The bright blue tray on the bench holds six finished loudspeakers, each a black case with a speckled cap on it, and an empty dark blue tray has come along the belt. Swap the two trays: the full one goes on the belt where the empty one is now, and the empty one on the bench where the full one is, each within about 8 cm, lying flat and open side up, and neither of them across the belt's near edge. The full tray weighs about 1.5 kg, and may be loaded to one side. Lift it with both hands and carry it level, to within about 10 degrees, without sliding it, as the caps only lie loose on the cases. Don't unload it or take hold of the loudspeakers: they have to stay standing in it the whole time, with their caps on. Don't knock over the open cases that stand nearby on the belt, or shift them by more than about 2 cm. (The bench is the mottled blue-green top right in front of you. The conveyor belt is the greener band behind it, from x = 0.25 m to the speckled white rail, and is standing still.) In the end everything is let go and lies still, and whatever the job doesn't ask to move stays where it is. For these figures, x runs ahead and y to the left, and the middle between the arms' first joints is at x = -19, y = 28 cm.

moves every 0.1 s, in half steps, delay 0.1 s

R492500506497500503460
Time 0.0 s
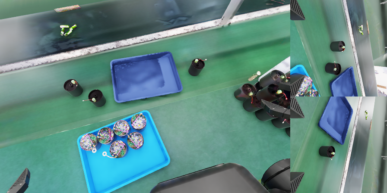C567 R615627310451558565579499561108e626641213 L396631247506559580600502492108e440635147

R486498515495500505460
R469498531492500508460
R455498544488500513460
R442504555488494515460e546468558
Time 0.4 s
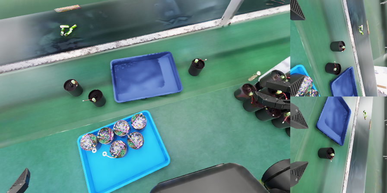C567 R610628316448559562580509559063e631639218 L396631247506559580600502492108e440635147

R461500537490498508470e560442514
R459500543485502508482e580414518
R444506555478506511493e581406545
R419510569475506516500e567414580
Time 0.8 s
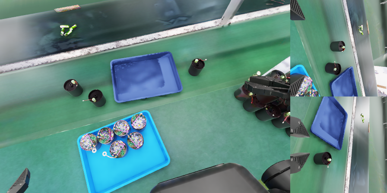C567 R603630323444559558579516560034e639631226 L396631247506559580600502492108e440635147

R404516580471506515500e559414597
R394520585469506514500e556404598
R395530590468510512500e553392595
R403546590467512508500e543390595
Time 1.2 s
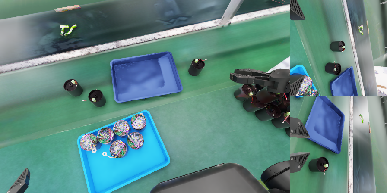C567 R588631337441561553578528556033e647619237 L396631247506559580600502492108e440635147

R418568579468512502500e528396588
R433572563474510495500
R437568557479510492500
R438568560484510491500
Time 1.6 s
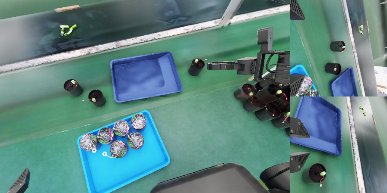C567 R572643352445569546582537542033e649595255 L396631247506559580600502492108e440635147

R442576559485512486500
R447586556484512483500
R450600555484514477500
R442610553484516477500
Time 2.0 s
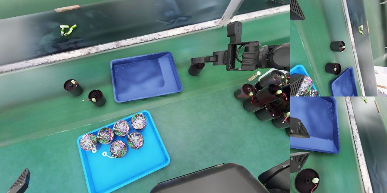C567 R560656366455577545589534530033e637567276 L396631247506559580600502492108e440635147

R444592545488512482500
R452576539492510485500
R472552526494508490500
R479530515497504495500
